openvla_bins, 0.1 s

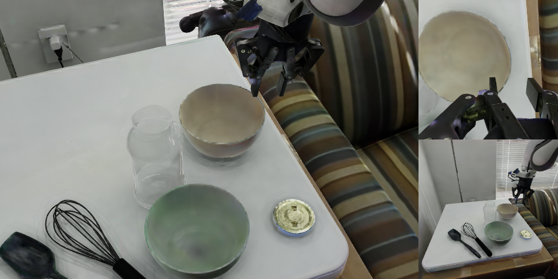R 96 -84 829, -12 68 72, 98 -3 20, 40. Camera 683, 0 -68 -74

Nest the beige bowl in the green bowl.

129 127 129 127 129 129 115
